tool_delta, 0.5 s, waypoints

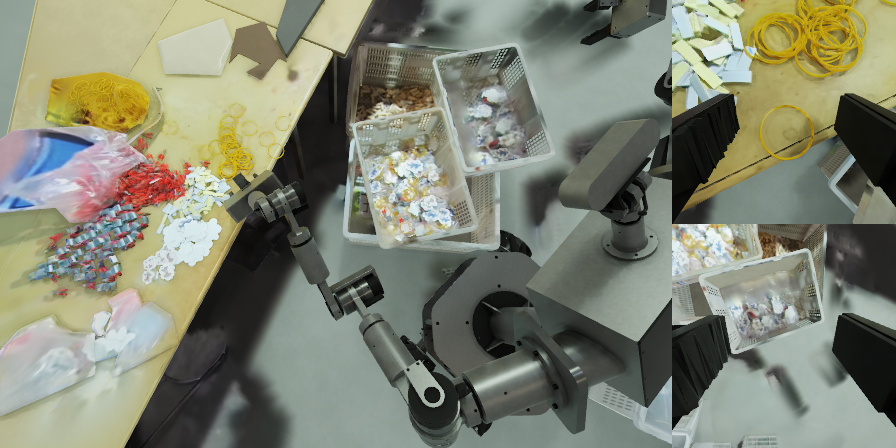R 620 786 674, -18 96 22, 9 -21 97, 72. L -250 992 324, -36 83 43, 77 0 64, 72. Camera 1024, 0 98 22, 100 0 0

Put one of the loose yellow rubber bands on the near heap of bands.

R500500500500500500500 L491502513500500501490
